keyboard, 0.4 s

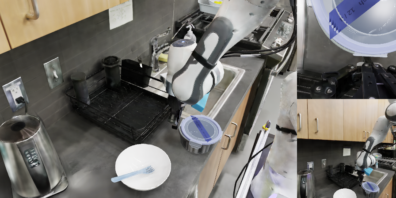R 102 669 718, 0 100 1, -37 1 -93, 0. Camera 726, 0 60 80, 100 0 0

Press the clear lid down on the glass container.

> d14 r49 s6
